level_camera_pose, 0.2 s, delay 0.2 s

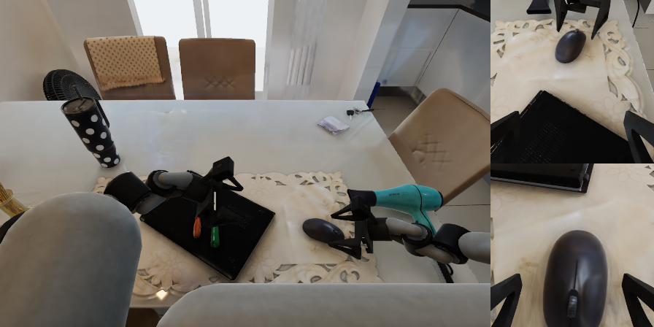R 246 607 334, -81 52 27, 32 1 95, 88. L -16 487 338, 84 54 1, 1 0 -100, 89. Base. Camera 652, 0 72 70, 100 0 0
R561652334419552527532501595088 L496622335584554501501500400089 B500500500

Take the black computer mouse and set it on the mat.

R567635334420553529533499594090 L496622335584554501501501400090
